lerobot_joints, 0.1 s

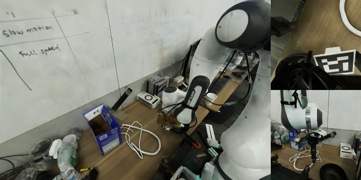R joints -29 18 10 -156 -45 169 86, 338 -70 134, -8 -6 -99, 87 48 -10, 71. Camera 109 394 836, 63 -49 -60, -63 -77 -3
{"j1.pos": -28.8, "j2.pos": 17.6, "j3.pos": 10.4, "j4.pos": -156.5, "j5.pos": -44.6, "j6.pos": 168.7, "j7.pos": 86.4, "grip.pos": 84}

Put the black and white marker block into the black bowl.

{"j1.pos": -37.1, "j2.pos": 14.2, "j3.pos": 6.7, "j4.pos": -157.3, "j5.pos": -45.9, "j6.pos": 167.7, "j7.pos": 75.3, "grip.pos": 37}
